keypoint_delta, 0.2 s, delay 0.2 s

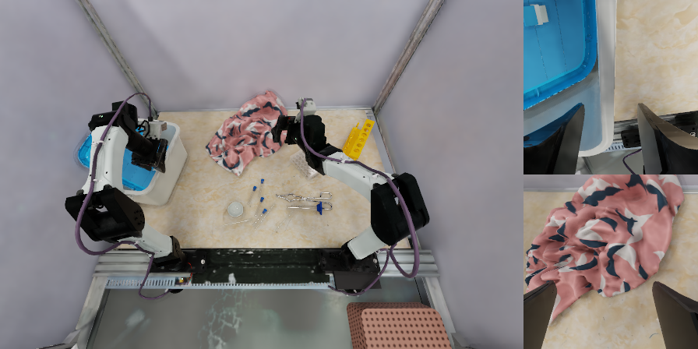R 65 645 550, -37 29 88, 91 30 28, 89. L -397 657 401, 4 97 22, 98 0 -19, 49. Camera 859, -3 87 48, 100 3 0

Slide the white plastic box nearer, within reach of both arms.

R500500500 L500533507499499504499497506
